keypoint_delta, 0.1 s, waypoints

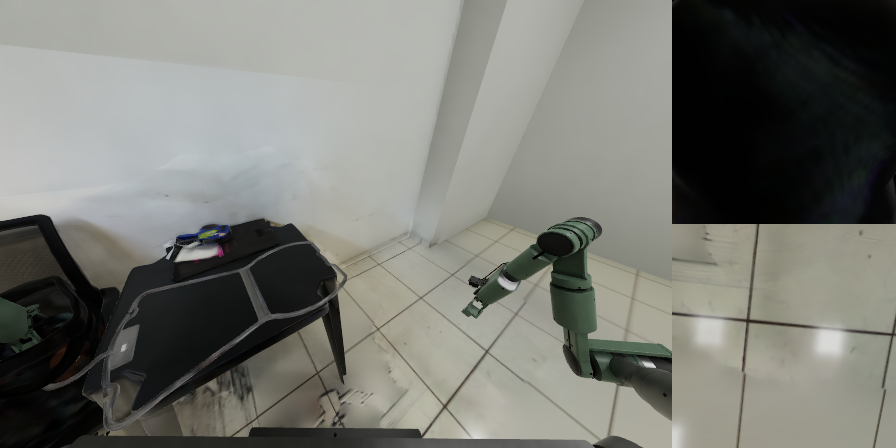R 449 540 408, -1 96 29, 75 -19 63, 75. L -882 575 329, -29 91 29, -64 -41 65, 68. Base. Camera 536, 0 50 87, 100 0 0

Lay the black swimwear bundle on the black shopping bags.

R500500500 L500498497506503496497497505 B500500500
